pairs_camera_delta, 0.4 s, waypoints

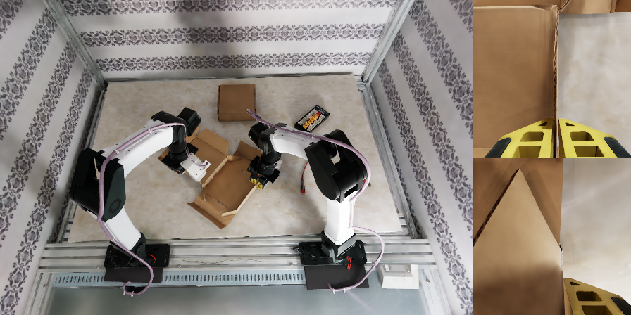R 73 96 991, -24 69 68, 81 54 -26, 2. L -176 34 955, -1 49 87, -59 70 -40, 1. Camera 936, -2 -49 -87

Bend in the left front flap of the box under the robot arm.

R: position x=-1 y=+6 z=+5 rotation rx=+1.0 ry=+0.6 rz=-0.8 grip=-2 | L: position x=-3 y=-4 z=+1 rotation rx=+0.5 ry=-0.2 rz=-0.2 grip=-1
